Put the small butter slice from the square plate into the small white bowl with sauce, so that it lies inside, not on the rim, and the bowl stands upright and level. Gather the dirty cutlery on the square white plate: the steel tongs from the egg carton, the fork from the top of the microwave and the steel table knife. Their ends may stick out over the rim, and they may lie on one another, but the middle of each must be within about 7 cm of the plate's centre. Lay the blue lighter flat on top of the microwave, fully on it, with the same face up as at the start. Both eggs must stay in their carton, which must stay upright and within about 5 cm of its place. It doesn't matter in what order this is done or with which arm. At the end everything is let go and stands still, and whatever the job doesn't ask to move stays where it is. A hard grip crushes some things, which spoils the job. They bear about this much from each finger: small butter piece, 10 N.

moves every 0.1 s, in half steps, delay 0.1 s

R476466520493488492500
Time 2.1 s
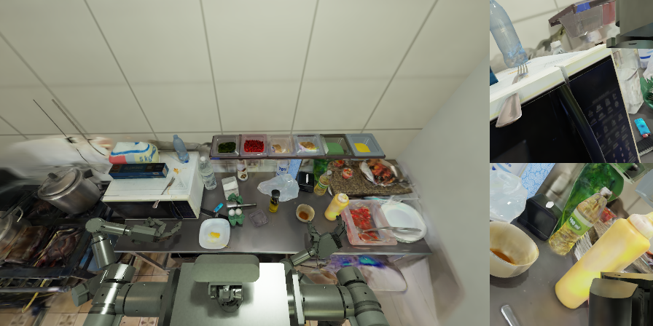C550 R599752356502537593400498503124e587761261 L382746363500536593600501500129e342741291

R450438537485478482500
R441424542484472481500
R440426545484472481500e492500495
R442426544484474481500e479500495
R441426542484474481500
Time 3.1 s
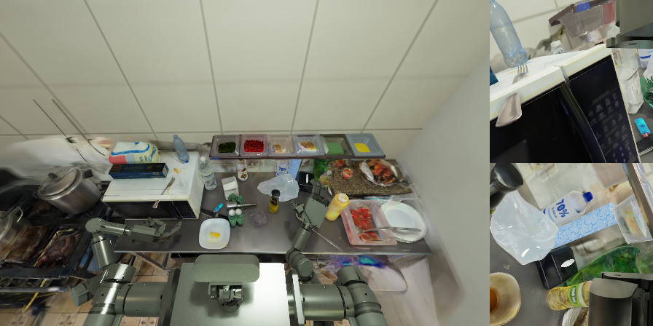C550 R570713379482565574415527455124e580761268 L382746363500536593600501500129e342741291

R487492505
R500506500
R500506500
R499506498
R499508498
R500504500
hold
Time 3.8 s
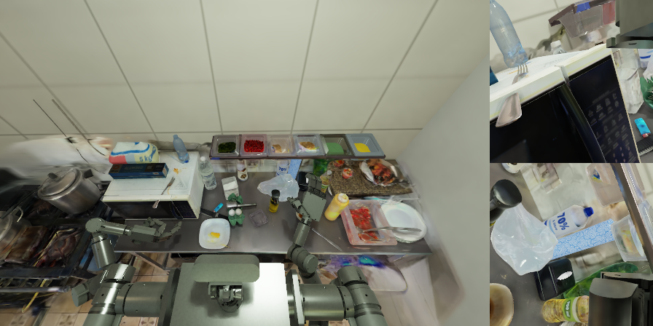C550 R567709381478566572417527451124e577761273 L382746363500536593600501500129e342741291

hold
R490504502499498498500e501500502
R463510510495492493500e497498508
R426518518493484488500e491498514
R392528525492476484500e487496522
R366540526489470478500e485494527
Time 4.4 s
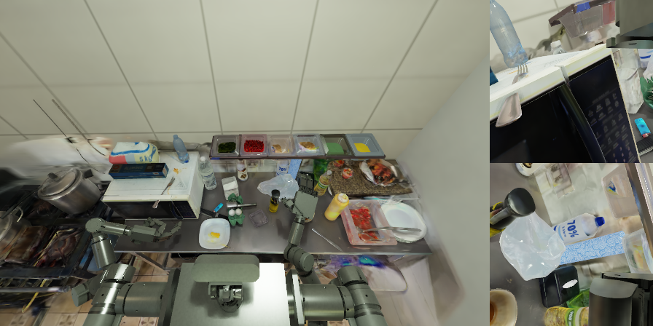C550 R556713383478570567424530443124e576760275 L382746363500536593600501500129e342741291

R343554522485466473500e481492533
R327570518483462468500e477490539
R319586510481458467500e475486542
R320600499478456466500e474484542
R326610488478456466500e472482545
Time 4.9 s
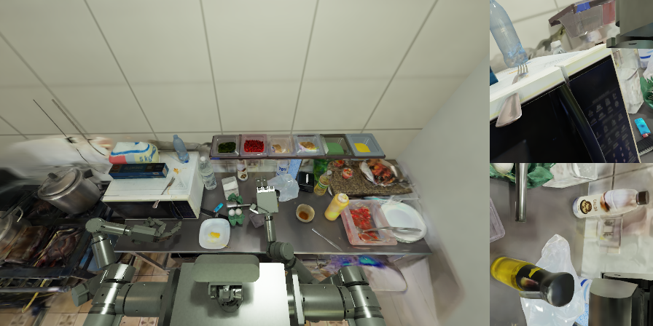C550 R511732388480586547459537417124e571757285 L382746363500536593600501500129e342741291

R341622476476456466500e472480545
R358626467476458466500e472476545
R376628458475460469500e472474543
R398622454474464471500e473472541
R421612451475468473500e474472538
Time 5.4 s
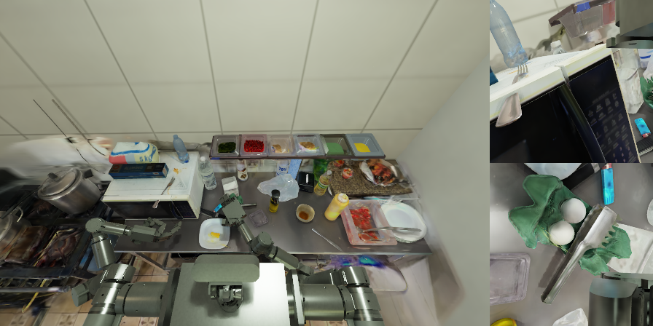C550 R473765380497598522505522403124e563751296 L382746363500536593600501500129e342741291

R440604450475472475500e477472535
R455594451476476482500e480474531
R469580458479480485500e482476526
R480562465483484485500e485478521
R487546471486488491500e488482518
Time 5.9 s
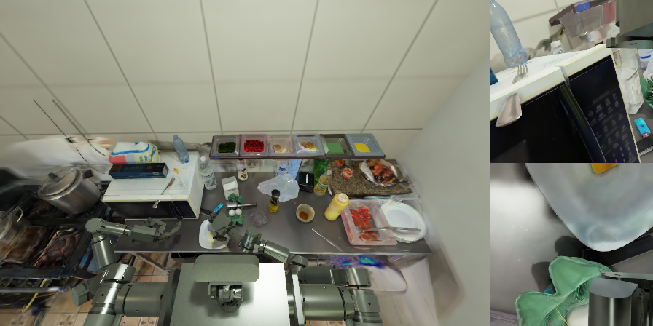C550 R460791367514599502530498405124e558745304 L382746363500536593600501500129e342741291

R491532478489492494500e492488512
R496518489494496496500e494492507
R499504496e499498503
hold
hold
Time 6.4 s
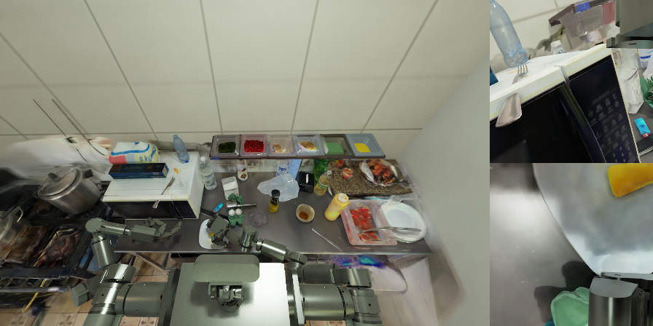C550 R458797363519598496534490407124e556742307 L382746363500536593600501500129e342741291

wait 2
R499502498500500500490
R497504499500500500490
R497504499
R499504498e489508478
R499504498e489508476
